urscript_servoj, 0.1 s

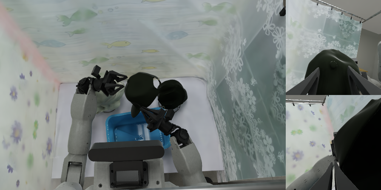R joints 26 -16 7 133 -40 -8 36, 379 -51 433, 54 76 37, 84 -45 -30, 4. L joints 11 9 -8 -99 43 29 80, 498 32 470, -14 -87 48, -94 26 20, 51. Camera 70 -33 1408, 36 -2 -93, -4 -100 0
servoj([0.4512, -0.2826, 0.1163, 2.3170, -0.6926, -0.1451, 0.6253]) # right
rq_move(244) # right
servoj([0.1922, 0.1658, -0.1371, -1.7291, 0.7476, 0.5034, 1.4024]) # left
rq_move(110) # left

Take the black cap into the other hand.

rq_move(255) # right
servoj([0.2115, 0.1859, -0.1165, -1.7025, 0.7631, 0.5107, 1.4275]) # left
rq_move(107) # left
